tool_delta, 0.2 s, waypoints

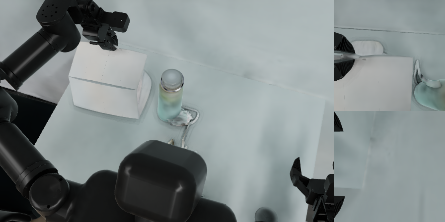R 411 1053 487, 7 25 96, 100 -2 -7, 94. L -178 1049 886, 28 94 20, -29 28 -92, 9. Camera 2011, 0 86 52, 100 0 0

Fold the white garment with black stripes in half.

L497494514500500500491
